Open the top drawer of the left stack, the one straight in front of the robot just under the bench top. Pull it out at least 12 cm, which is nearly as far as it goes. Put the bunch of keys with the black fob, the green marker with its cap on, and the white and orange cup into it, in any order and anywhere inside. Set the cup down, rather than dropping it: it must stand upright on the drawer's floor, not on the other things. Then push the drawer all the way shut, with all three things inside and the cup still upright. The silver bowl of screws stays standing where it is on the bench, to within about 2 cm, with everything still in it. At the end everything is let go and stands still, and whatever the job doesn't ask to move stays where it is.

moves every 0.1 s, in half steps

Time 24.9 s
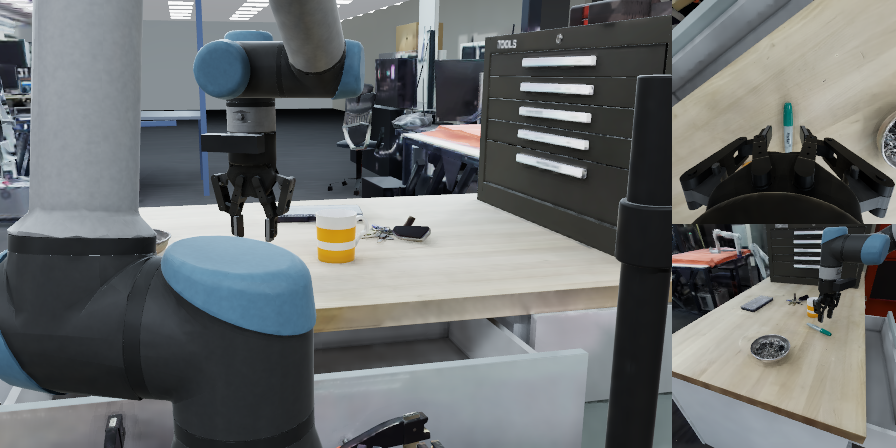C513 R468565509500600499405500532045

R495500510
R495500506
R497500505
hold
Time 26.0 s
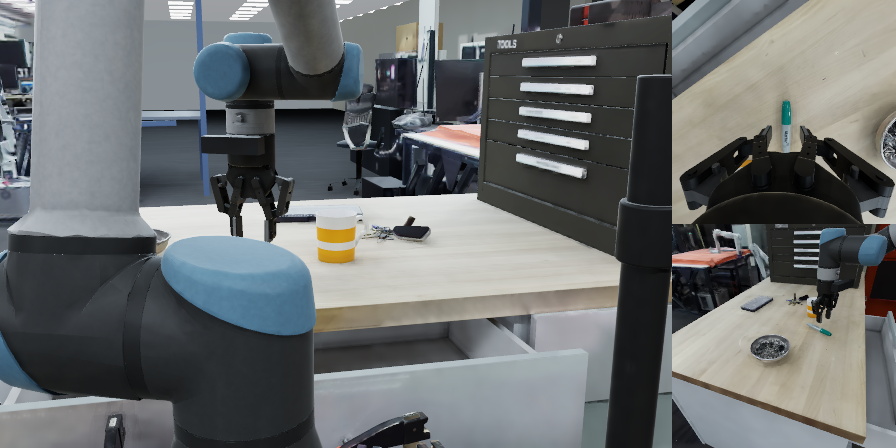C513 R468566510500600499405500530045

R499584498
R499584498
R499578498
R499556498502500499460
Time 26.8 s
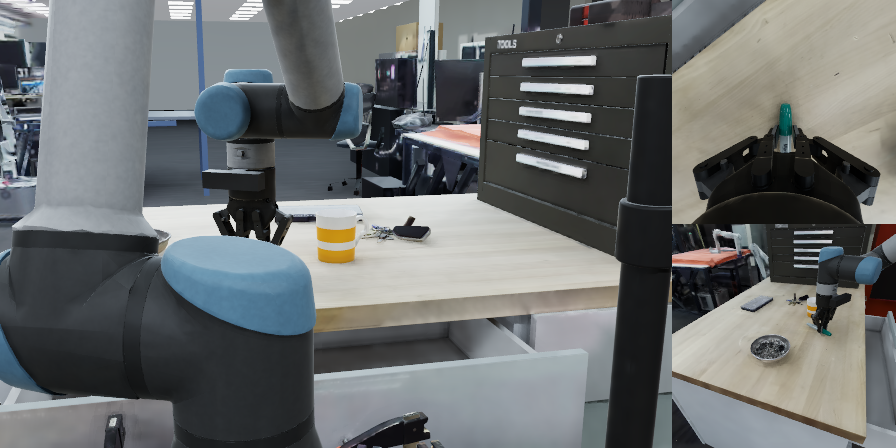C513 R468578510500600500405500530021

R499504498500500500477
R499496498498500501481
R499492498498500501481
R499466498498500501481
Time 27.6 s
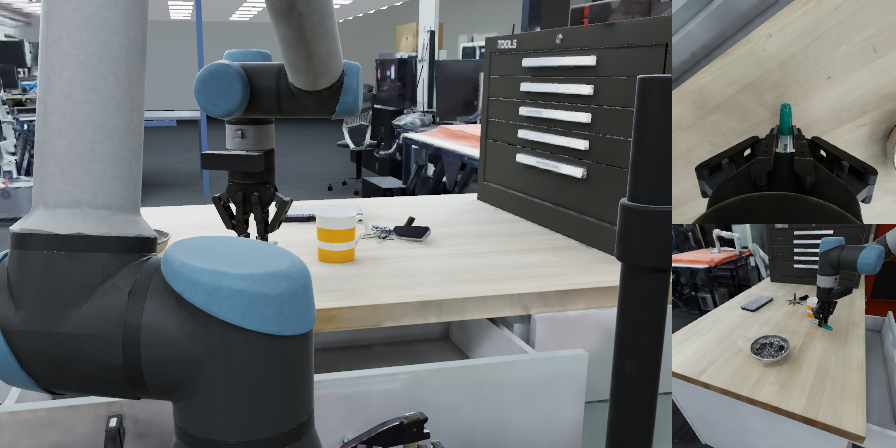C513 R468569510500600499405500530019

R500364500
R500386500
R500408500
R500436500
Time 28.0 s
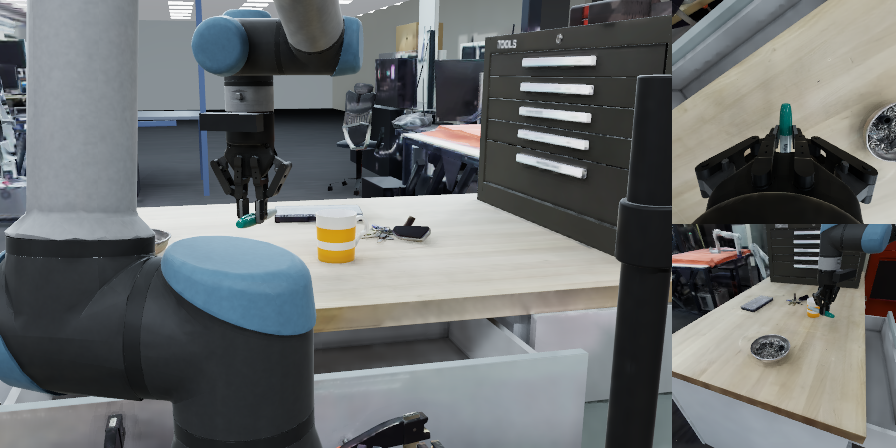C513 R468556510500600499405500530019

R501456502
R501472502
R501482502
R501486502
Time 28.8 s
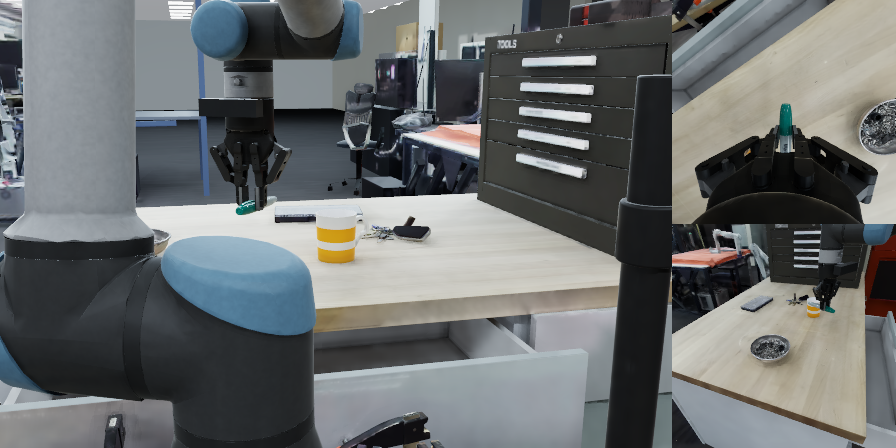C513 R468552510500600500405500530019

hold
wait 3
R500502485
R499502469496500501490
R495502428490500503490
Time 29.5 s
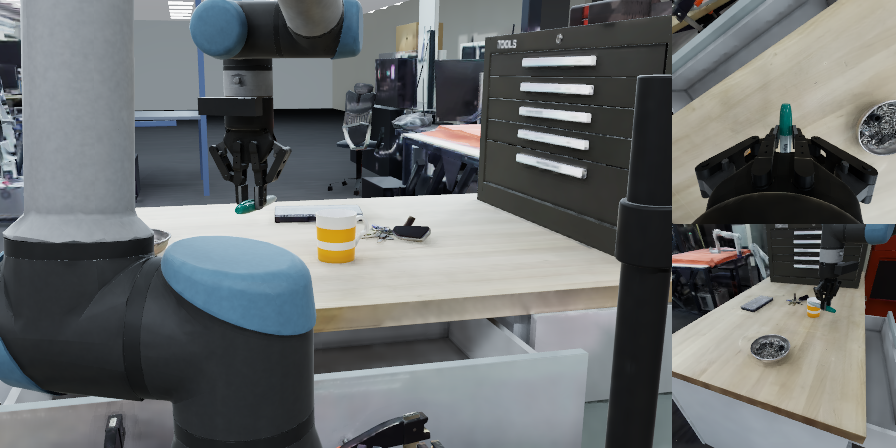C513 R467551509500600500405500530019

R493502392485500505490
R490504348479500506490
R487504316475502507490
R485504296473502508490
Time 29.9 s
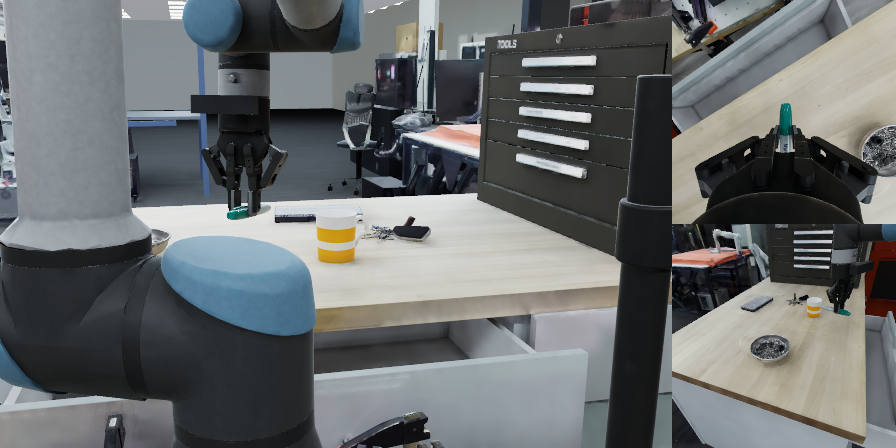C513 R466551493497600492405500530019

R483504282471502509490
R483504275471502509490
R482504274471502509490
R482506272469500509490
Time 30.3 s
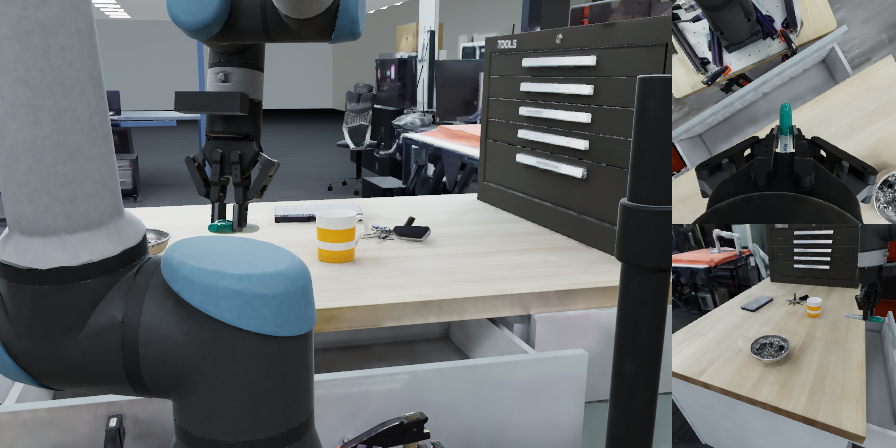C513 R464551466494598481405500531019

R482506274469500509490
R482526293471500509490
R483544311473502508490
R484584365479502506490
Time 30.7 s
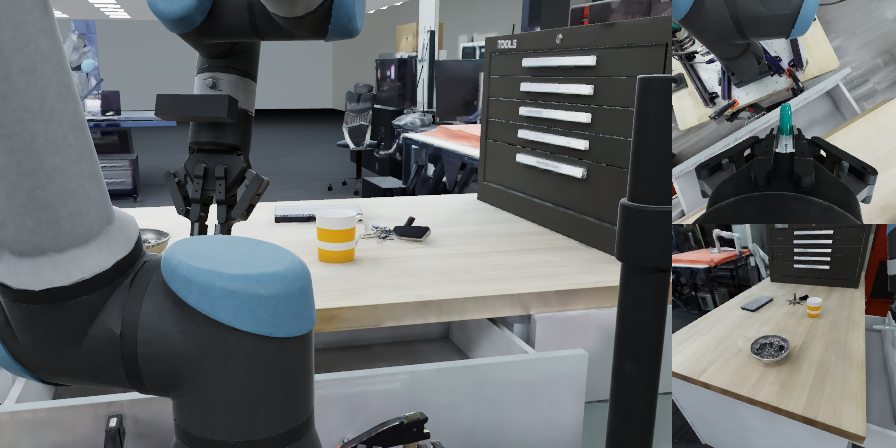C513 R462553441490595469405500531019

R486618410483502505490
R488644462489500503490
R489660499494500502490
R488652531502500499490
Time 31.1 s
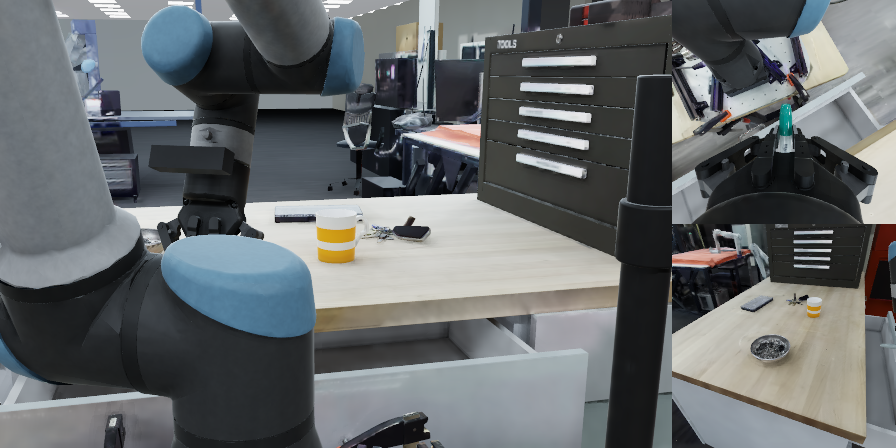C513 R460569435489593465405500531019

R486642550510500497490
R486632557519500494490
R485626561529500491490
R487626554536500489490
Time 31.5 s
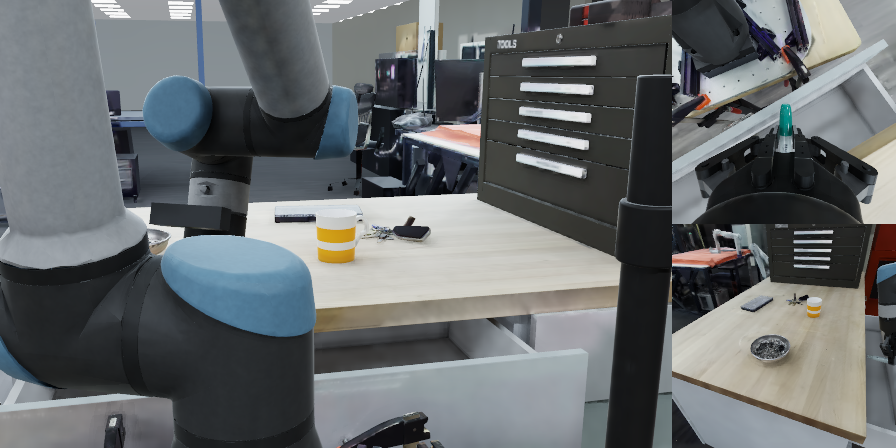C513 R459585442491595472405500531019

R489626547540500488490
R492630536542500485490
R493630527542500485490
R496628516536500487490
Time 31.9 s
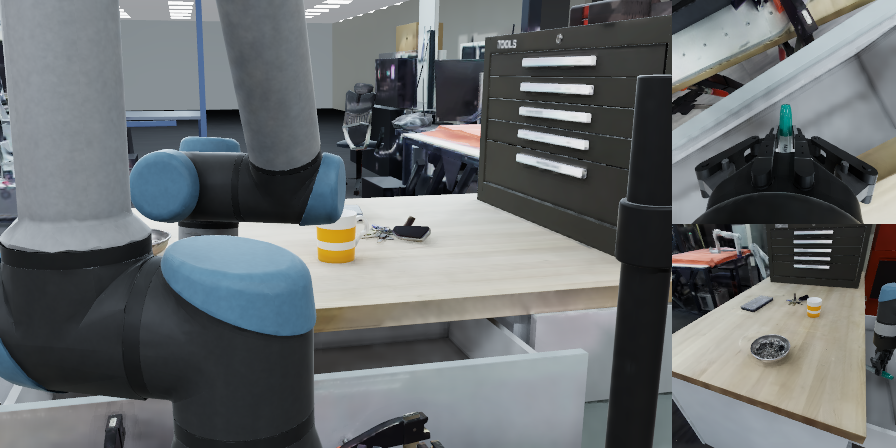C513 R458600448496599489405500531019

R496622507531500491490
R498602501521500494490
R499582496513500496490
R498554494506500498490
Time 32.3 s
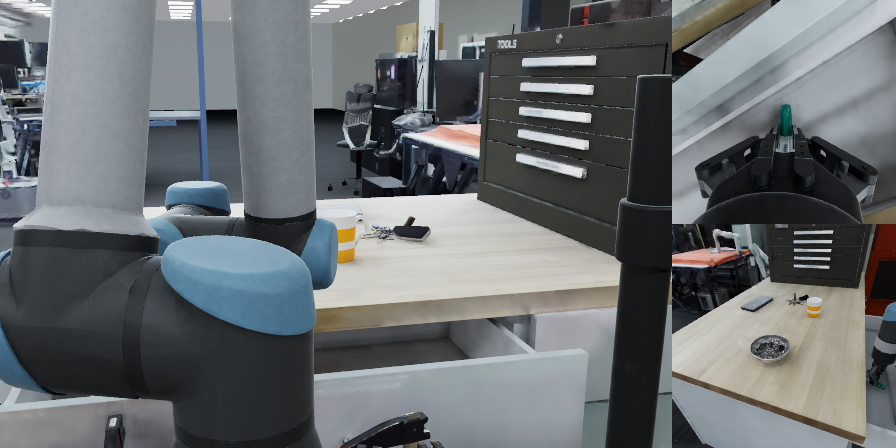C513 R458613449500600499405500531019

R498532494
R498518494500500500515
R500510494499500498515
R500506494499500498515
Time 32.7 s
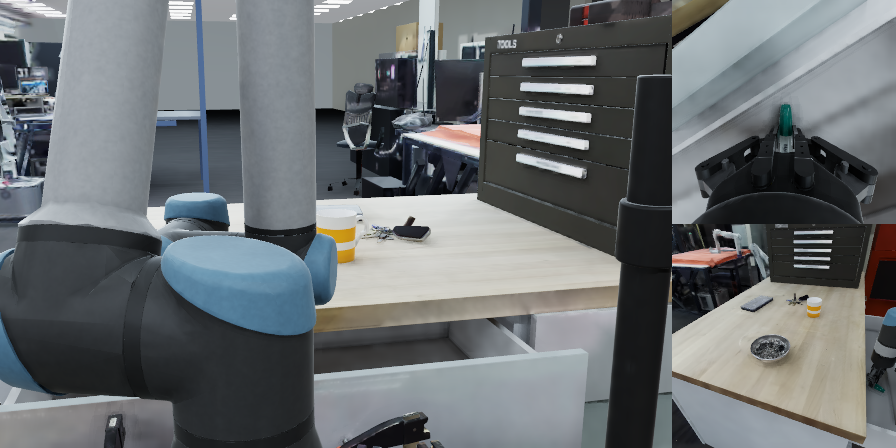C513 R458616449500600500405500531019

R500504494499500498515
R498504494500500500515
R499502496
hold
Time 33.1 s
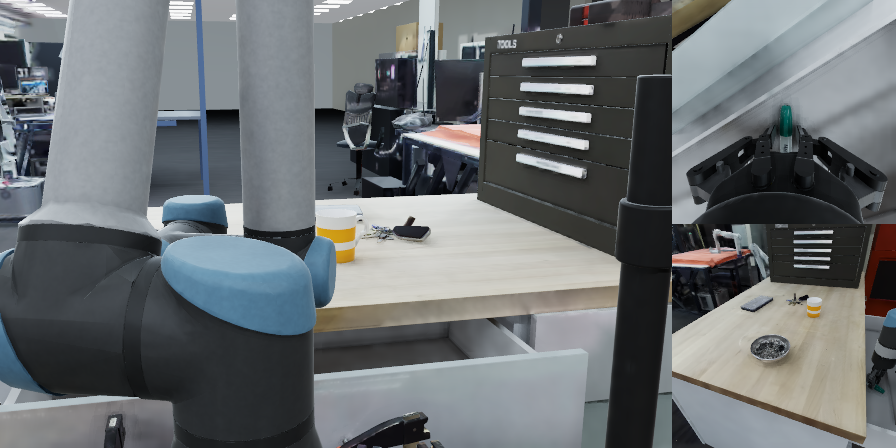C513 R458616448500600500405500531034

hold
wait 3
R501484502
R501466502
R501424502
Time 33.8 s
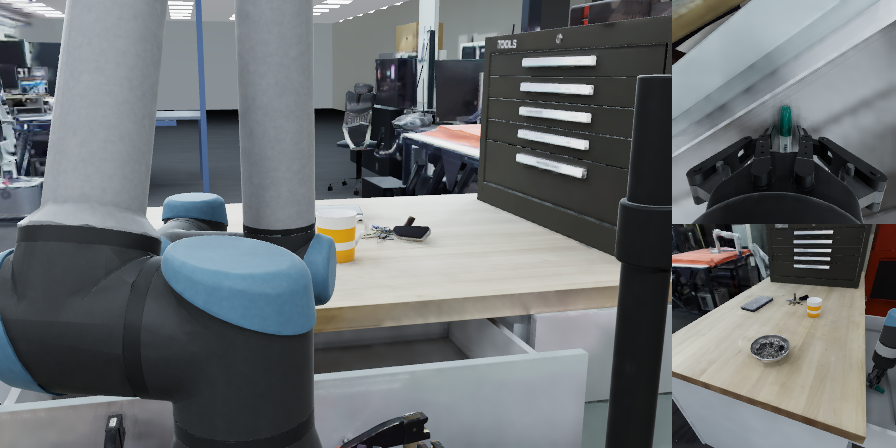C513 R458615448500600500405500531034

R501384502
R503340503
R503308503
R514298527500502500540
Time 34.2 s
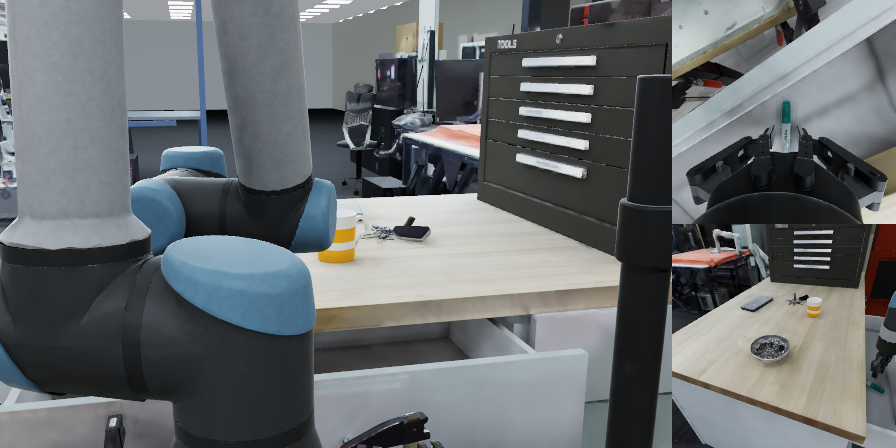C513 R458598449500600500405500531034

R525294549500502500540
R547324593500502500540
R566352629500502500540
R581382659500504500540
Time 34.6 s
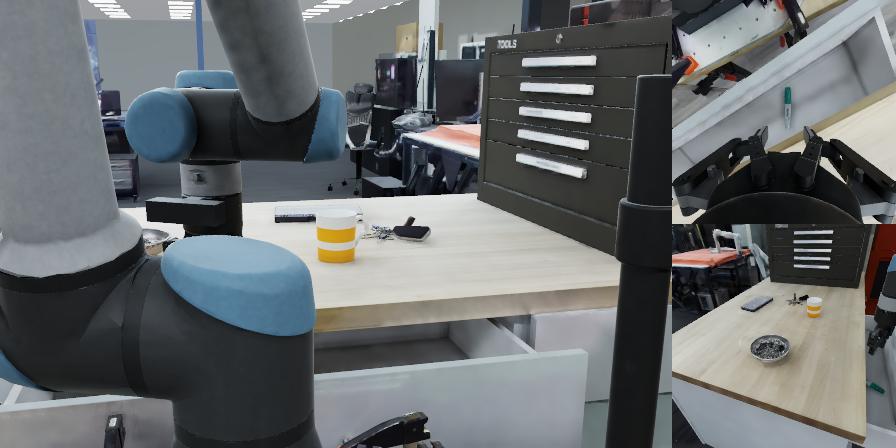C513 R462577458500600500405500532063

R590406682500504500528
R595420693500504500515
R599428698500504500510
R600434702500504500507
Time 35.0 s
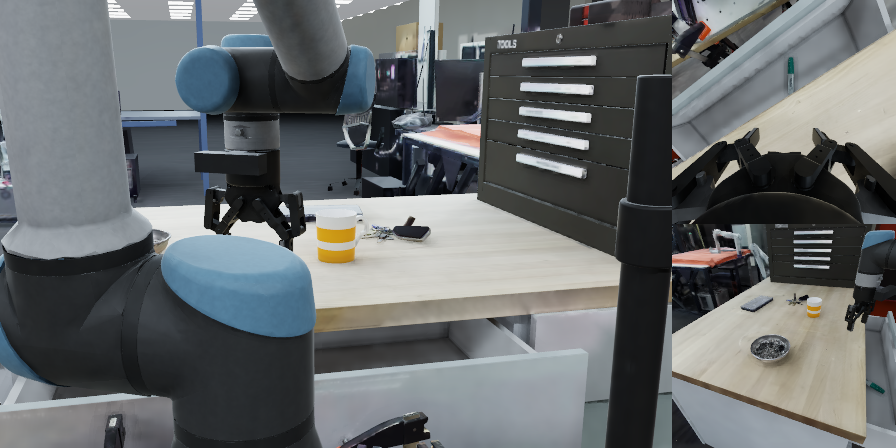C513 R473566481500600500406500533084

R600436702
R601436704
R600436702500504500500
R600440700
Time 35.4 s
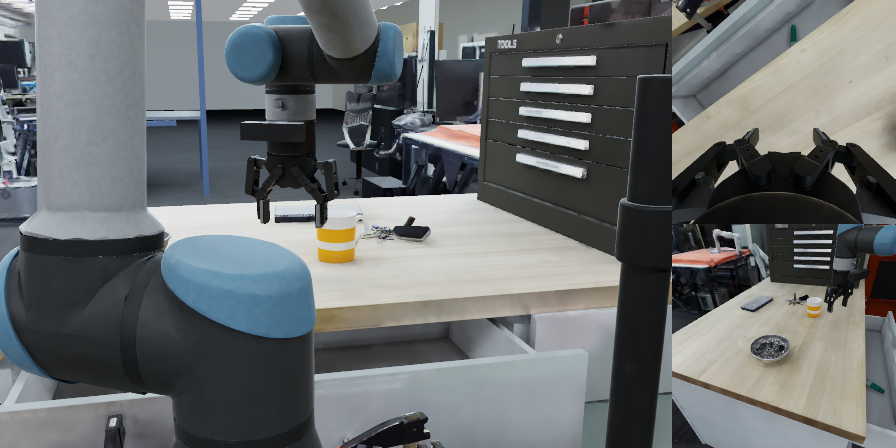C513 R485559505500600500406500534085

R599442698
R591460679
R582476661499502498500
R563494625
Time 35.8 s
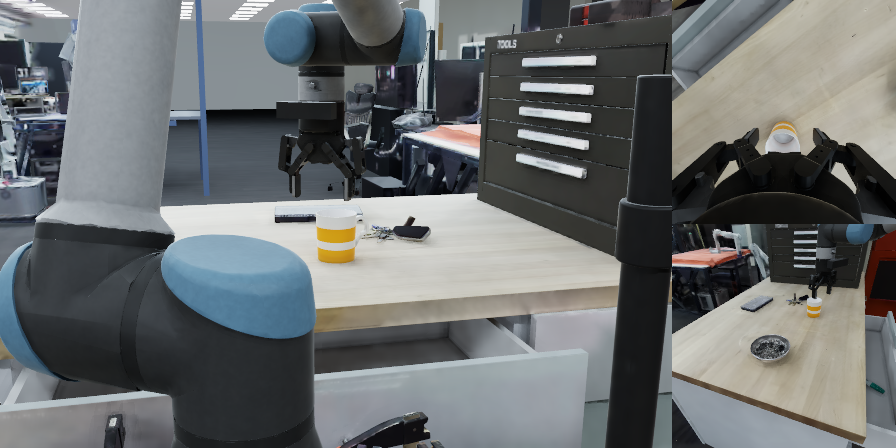C513 R496553527500600500406500535085

R547508594
R530512560
R519510534
R511506517
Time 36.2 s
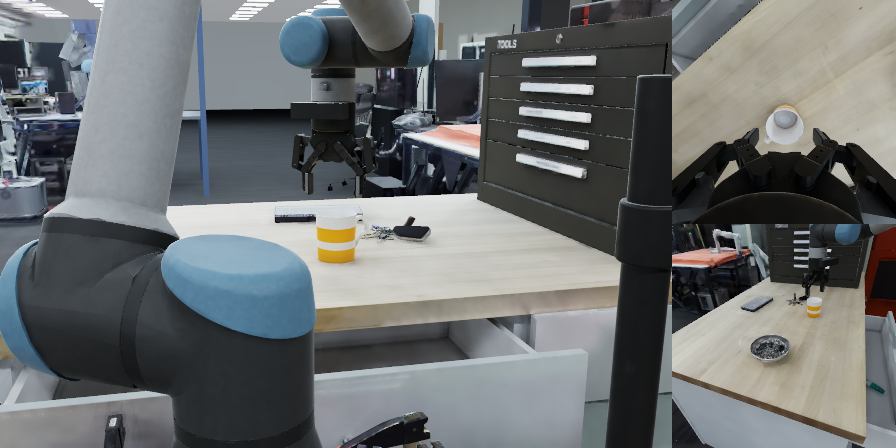C513 R501554536500600500407500536085

R507504508
R504502505
hold
hold
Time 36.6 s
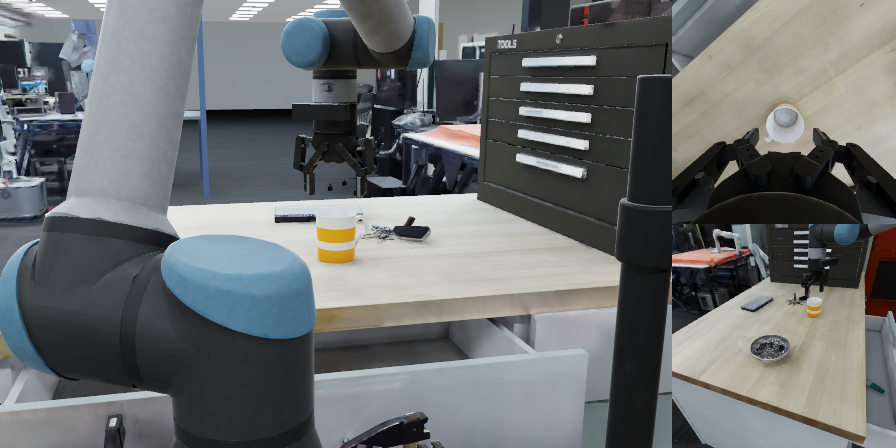C513 R501555537500600500407500536085

hold
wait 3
R501514498
R503530497
R503558497
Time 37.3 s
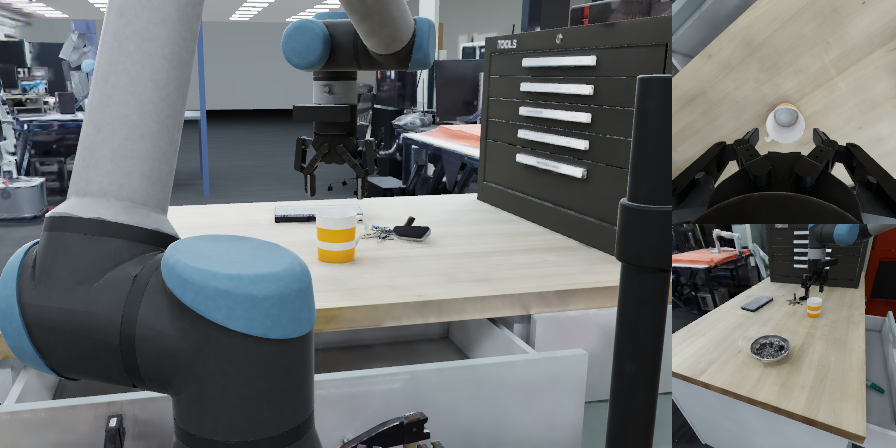C513 R501556537500600500407501536085

R503580495
R503582497
R501574496
R501554498
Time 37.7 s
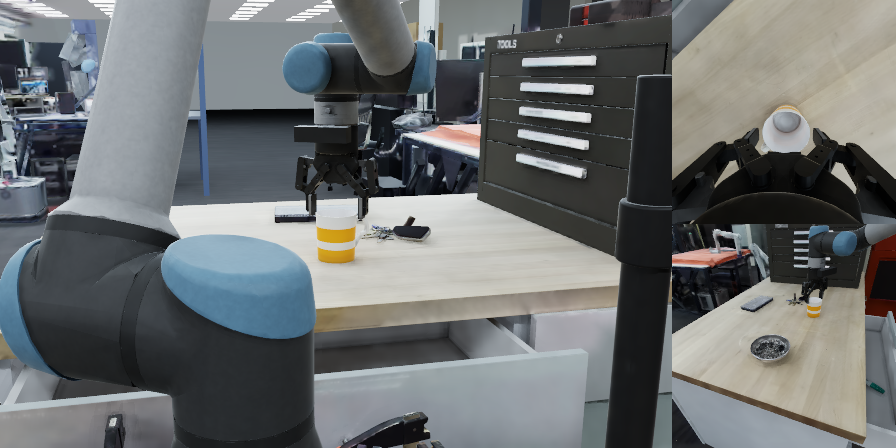C513 R502565537500600500407501536085

R499536498
R499520498501502502460
R499512498501502502460
R499506498501500502460
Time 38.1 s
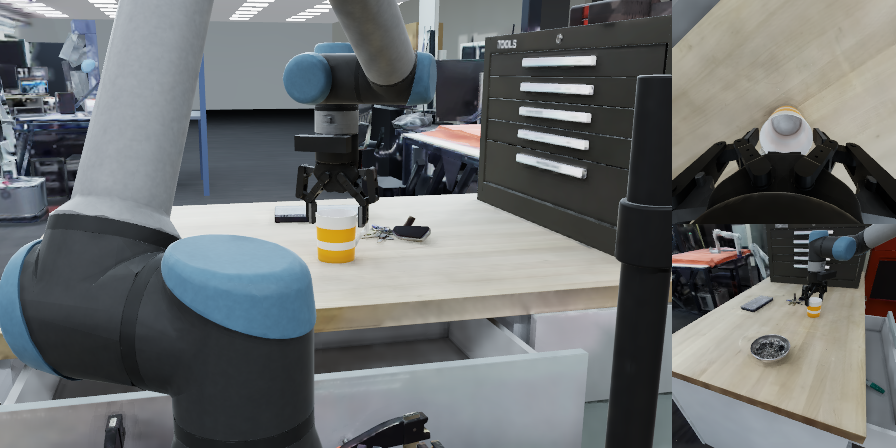C513 R502568537500600500407500536081

R499504498
R499496498500500500460
R499490498500500500460
R500466500500500500460
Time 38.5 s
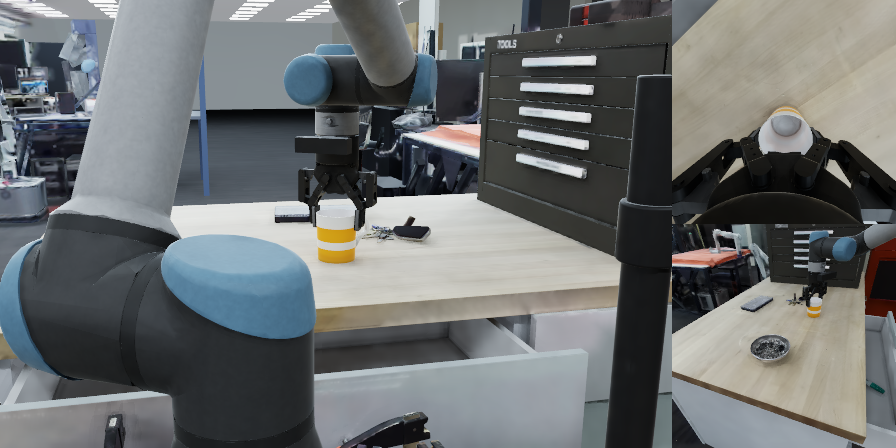C513 R502568537500600500407500536069

R500444500500500500460
R500420500
R501404502
R501408502
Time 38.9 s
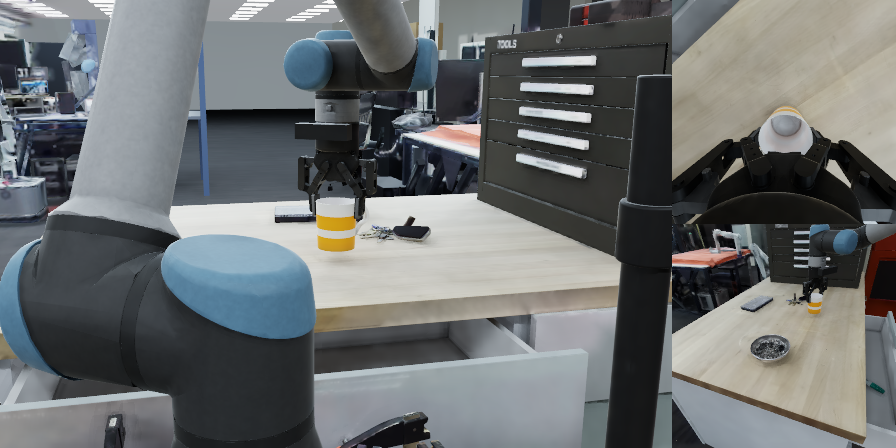C513 R502561536499600499407500536069

R501418502
R501440502
R501458502
R501472502
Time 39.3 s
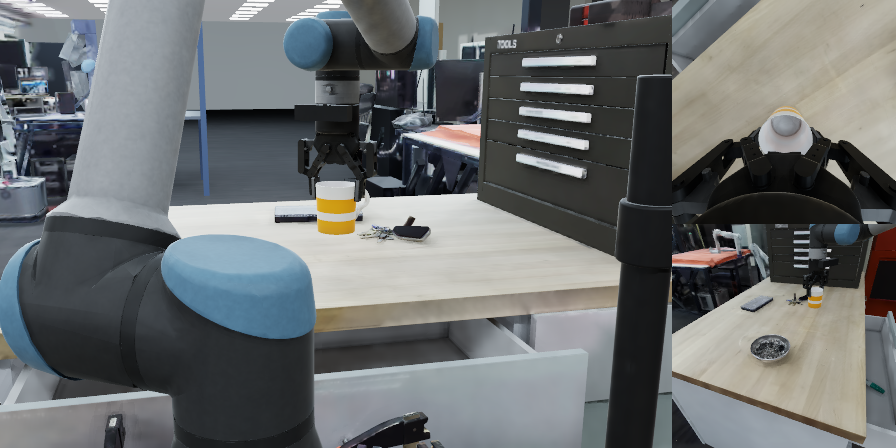C513 R502555536499600499407500536069

R501480502
R501484502
R501490502
R500496500
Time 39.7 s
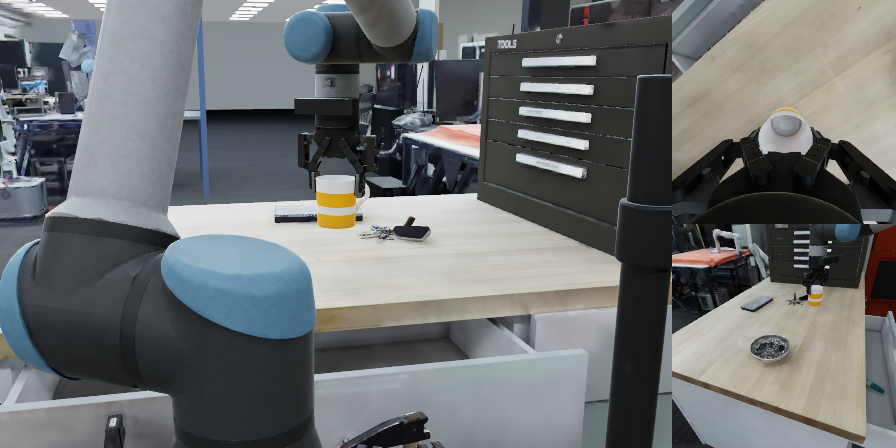C513 R502552537500600500407500536069

hold
hold
R500504500
R500504500
R500504500
R500504500
R500504500
R499504498
R499504498
R499504498
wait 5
R498500488
R498500471500498500490
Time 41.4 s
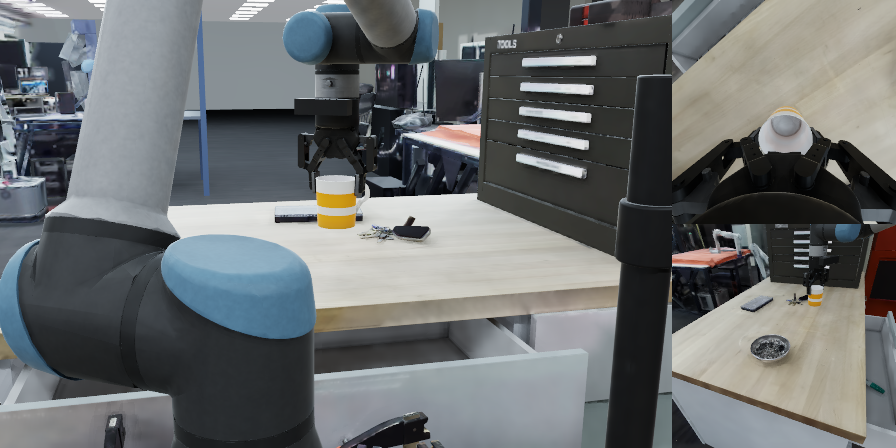C513 R502553536500600500407500536069

R494498433500494500490
R495496399500492500490
R492494361500488500490
R490494334502486499490
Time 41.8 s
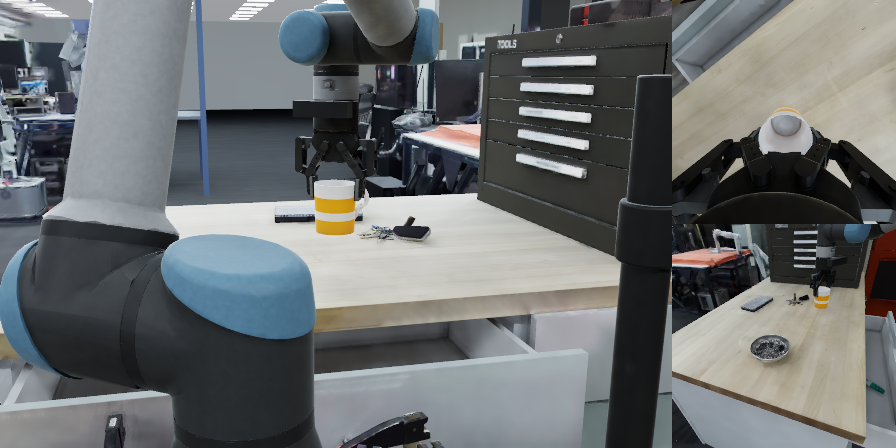C513 R501553525499600499406500533069

R488494316502486499490
R487494303502484499490
R488494299502484499490
R487496297502484499490
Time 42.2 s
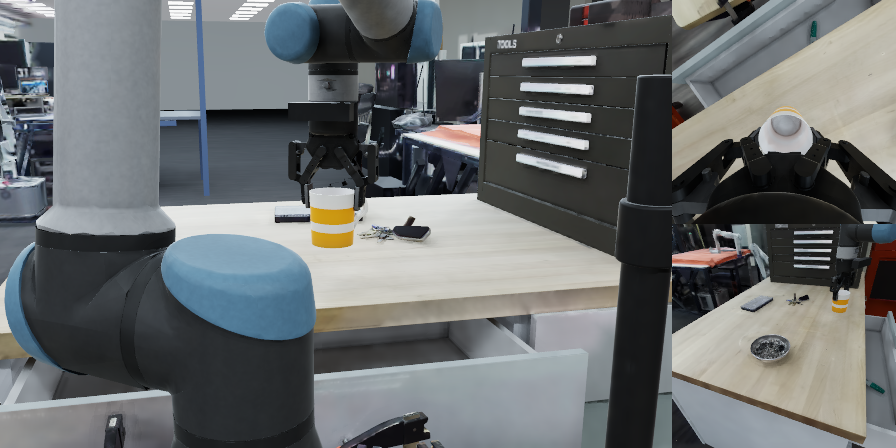C513 R500553502500600499404500527069

R487496295502484499490
R487498295500484500490
R486516300500484500490
R487532303500484500490
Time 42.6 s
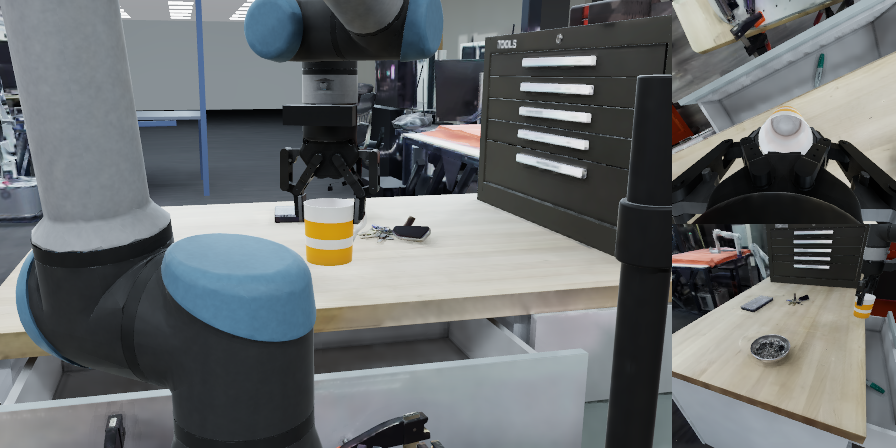C513 R498553478500600500402500520069

R487574333500486500490
R488610357500488500490
R492638402502492499490
R496652437
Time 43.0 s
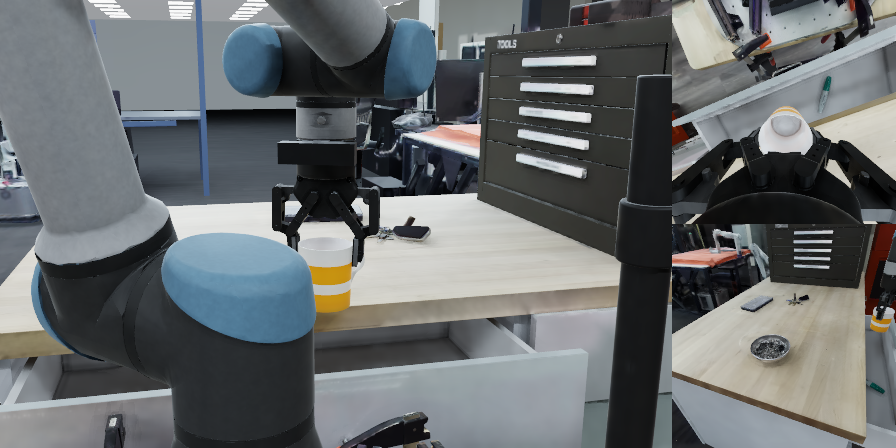C513 R497565460499600499401499515069

R497656463
R498656480
R499656490
R498656494
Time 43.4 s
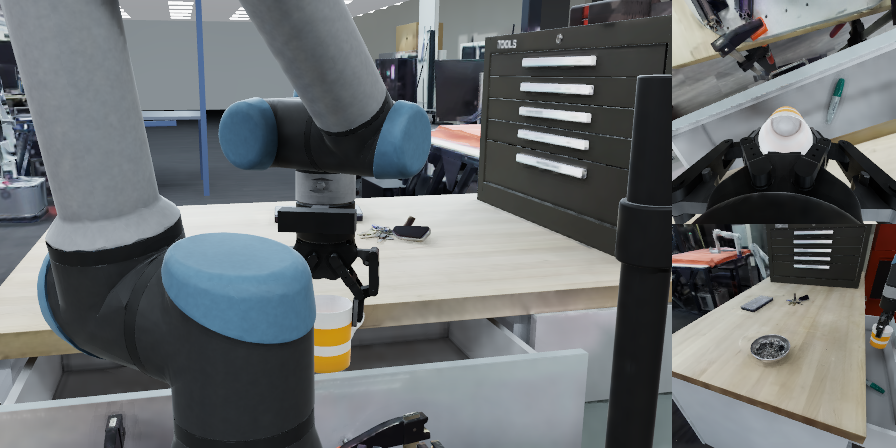C513 R497584457500600500401500514069

R499644496
R498632499
R498604499
R499582498
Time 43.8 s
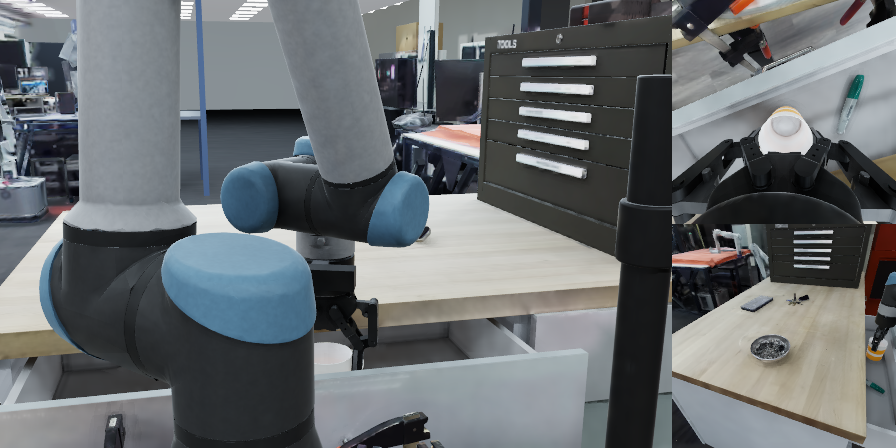C513 R497600457500600500401500514069

R499558498
R500542500
R500526500
R500514500
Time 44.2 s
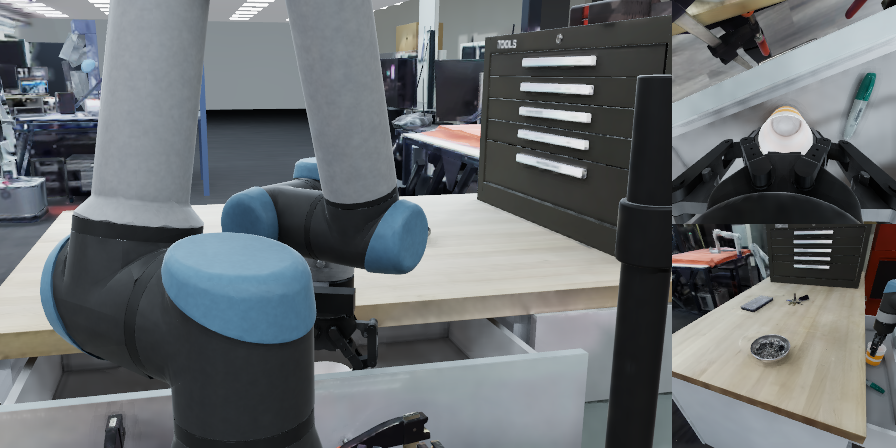C513 R497606456500600500401500514069

R500508500500500500516
R501504502500500500516
R501502502500500500516
R501500502500500500516
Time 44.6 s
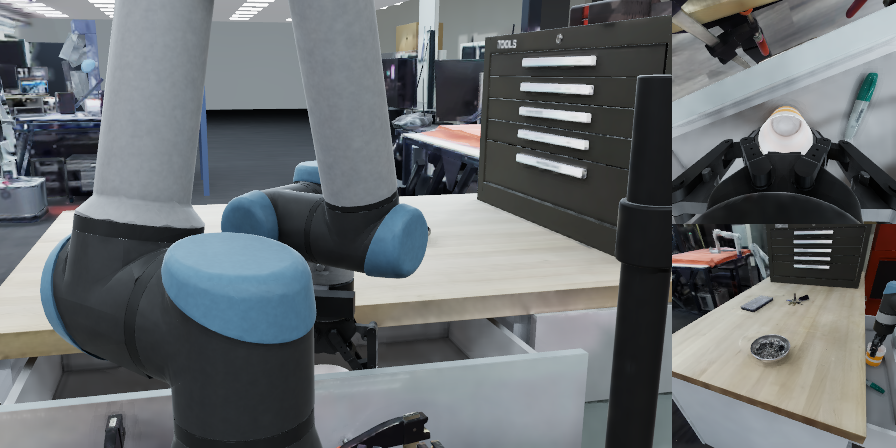C513 R497607456500600500401500514075

R501498502500500500516
hold
hold
hold
R501482502
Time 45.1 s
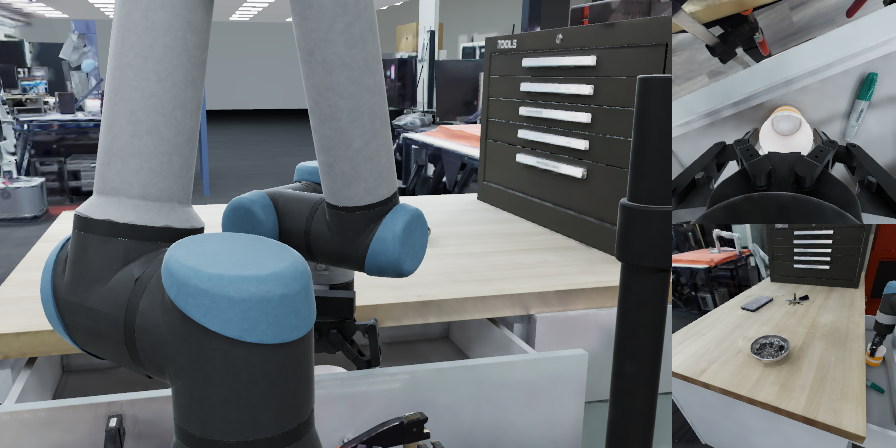C513 R497607456500600500401500514085

R500466500
R501424502
R501384504
R506344519499494498473
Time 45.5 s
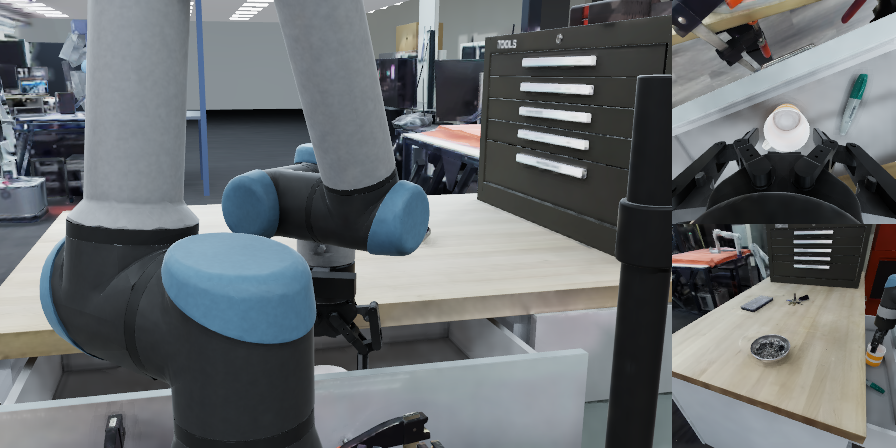C513 R497599457500600500401500514085

R510314534499488498473
R523310568499476496473
R533312597501466496490
R546342632500454494481
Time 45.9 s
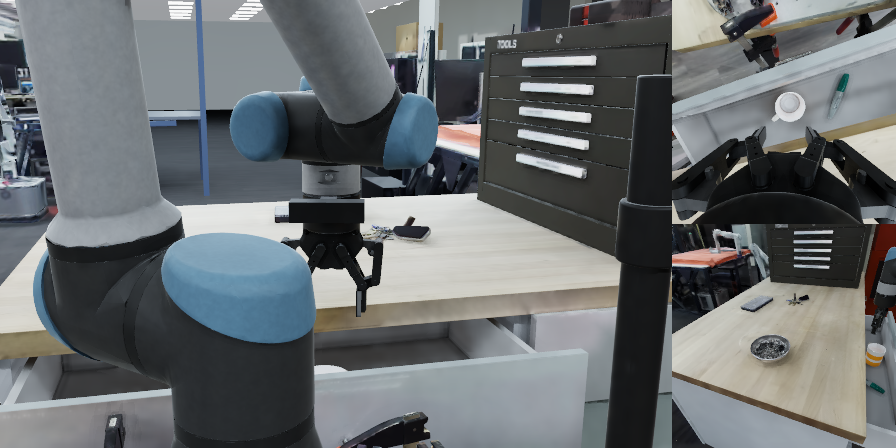C513 R500577464501600500400501506060

R557370661500444494495
R564410685500438492500
R571442700500432492500
R573466710502430491500
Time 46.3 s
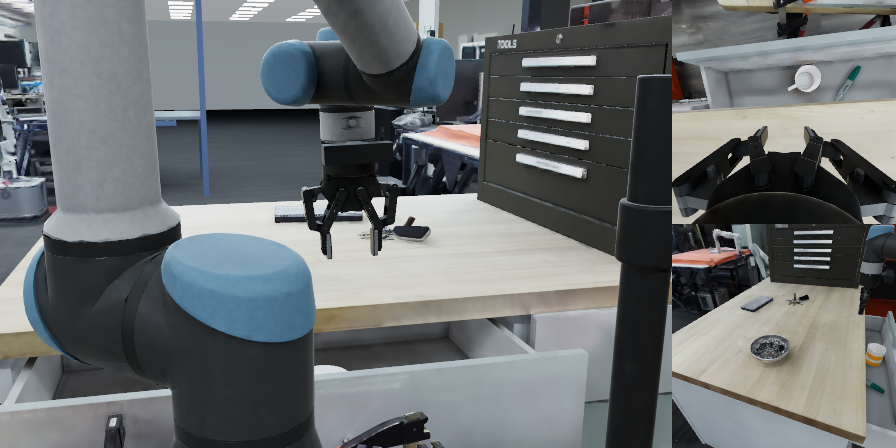C513 R508564485504600501402504481058

R575480715502428491500
R576488717502428493500
R576492717502428493500
R576494719504428493500
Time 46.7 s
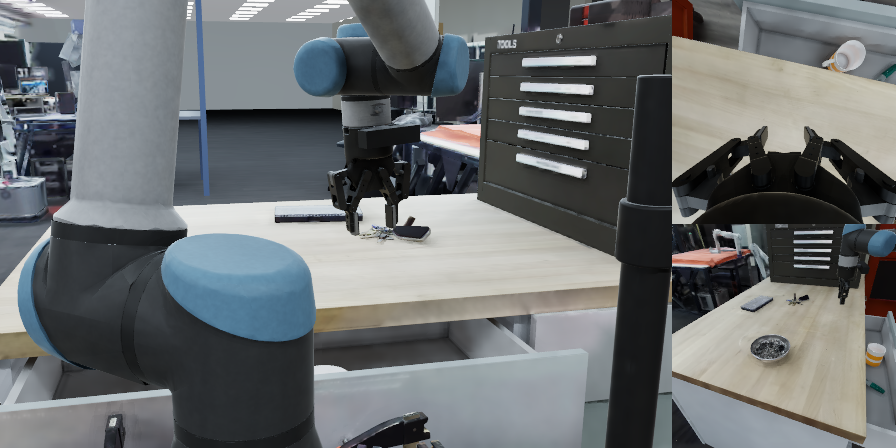C513 R517561511507600504412508453058

R576494719504428493500
R576494719504428493500
R576496717505426494500
R573500716505428494500
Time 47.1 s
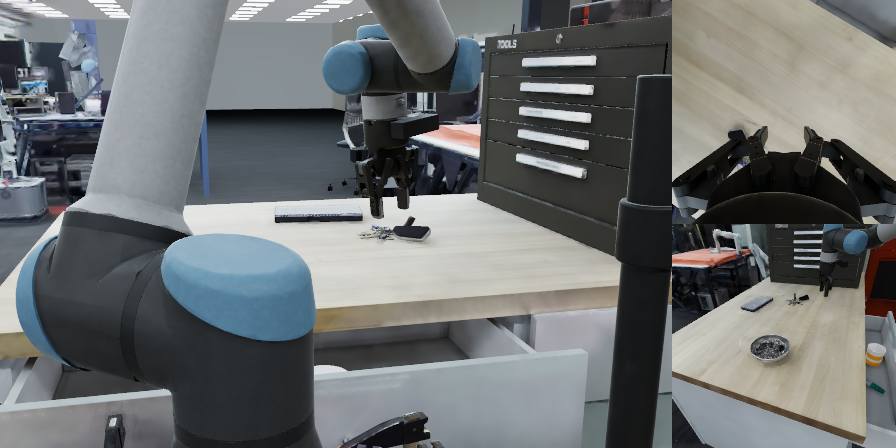C513 R526560538508599508430511429058

R572506712505428496500
R566514691503436497500
R558520671502442499500
R544522633502456499500
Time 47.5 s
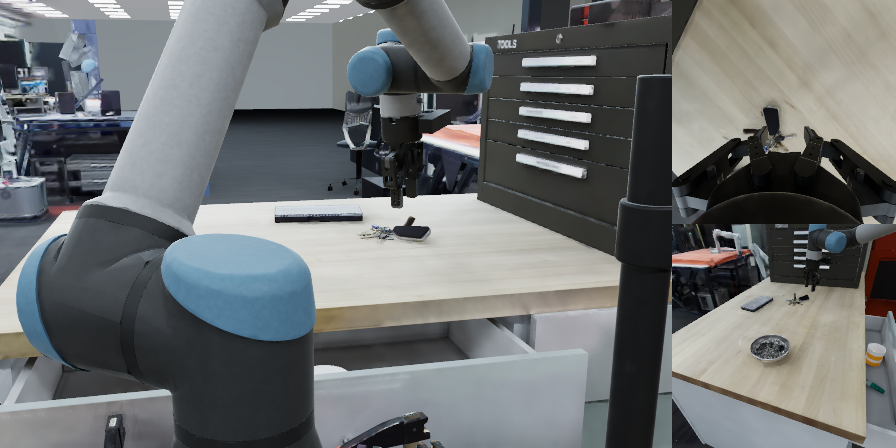C513 R535560562507599512452514413058

R532522601500466500500
R520518565500478500500
R512516538500486500500
R504512520500492500500
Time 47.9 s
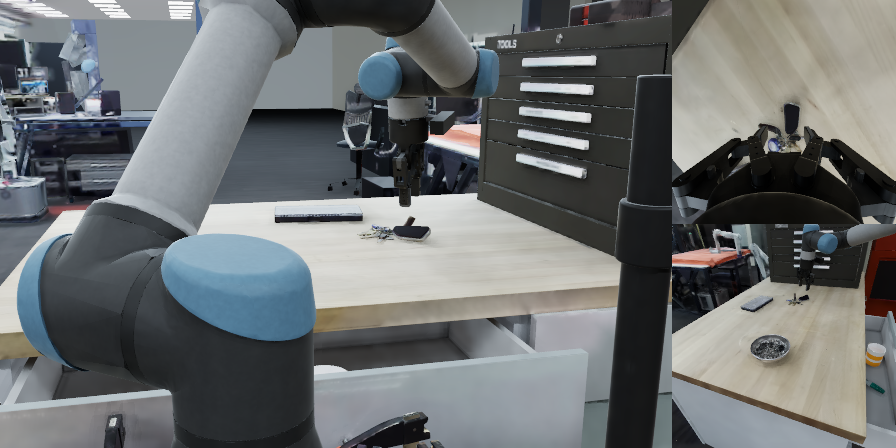C513 R538562571506599513461514409058

R500510508
R499508504
R499508502
R499508502
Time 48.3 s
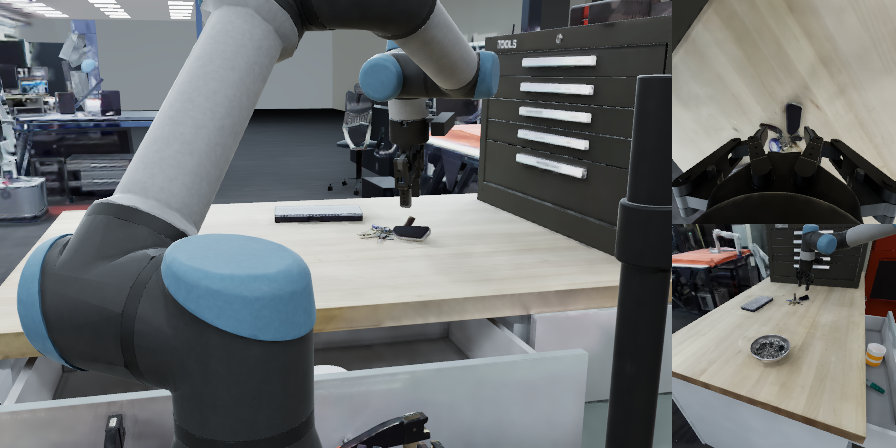C513 R538562572505599513463514408058

R498506501
hold
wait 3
R502516493498508501500
R504532486498514501500
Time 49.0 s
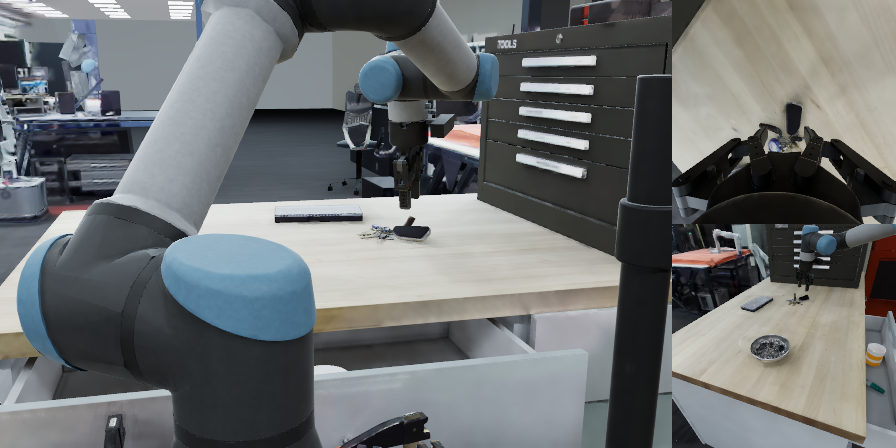C513 R538563572505599513462514408058

R504564486498514501500
R504592486500512500500
R505592490500508500500
R504584493
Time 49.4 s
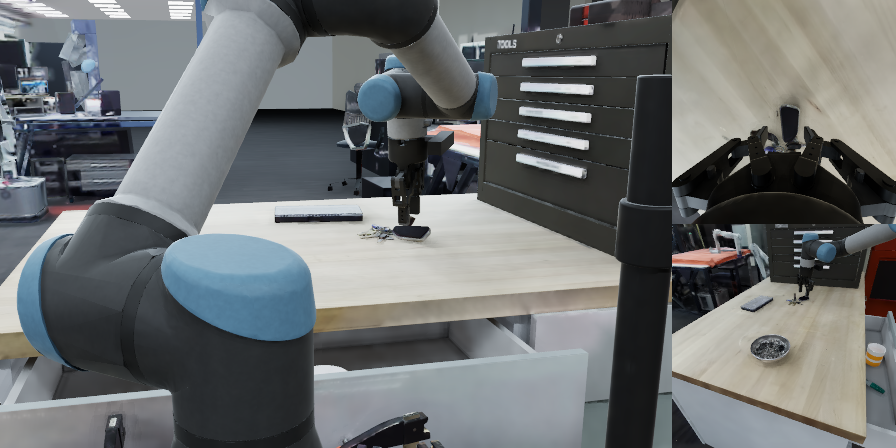C513 R538572571506599513458514410058

R505560494500504500460
R505538496500502500460
R505522496500502500460
R505512496
